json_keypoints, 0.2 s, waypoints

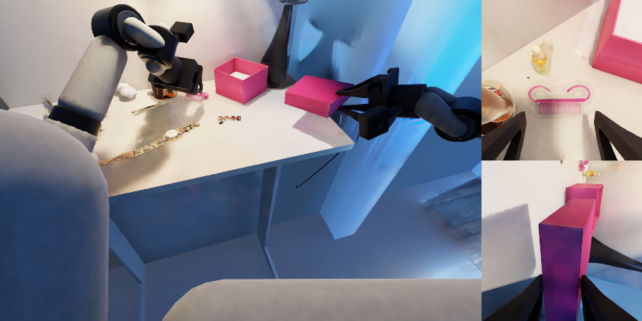R 497 -152 83, 63 69 -36, 24 28 93, 32. L 618 190 49, 63 -22 -75, -33 -94 0, 60. Base. Camera 64 62 348, 70 0 -72, 0 -100 0
{"right": {"points": [421.8, -234.4, 126.9, 490.7, -158.7, 59.0, 503.0, -144.4, 107.4]}, "left": {"points": [542.7, 215.9, 138.9, 604.7, 152.1, 48.9, 630.9, 227.7, 49.0]}, "base": [0.0, 0.0, 0.000]}

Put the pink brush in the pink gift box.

{"right": {"points": [420.9, -234.0, 124.9, 489.5, -157.5, 58.1, 501.5, -144.0, 104.5]}, "left": {"points": [542.3, 215.6, 138.2, 604.2, 151.2, 48.2, 630.7, 228.2, 48.3]}, "base": [-0.1, 0.0, 0.001]}
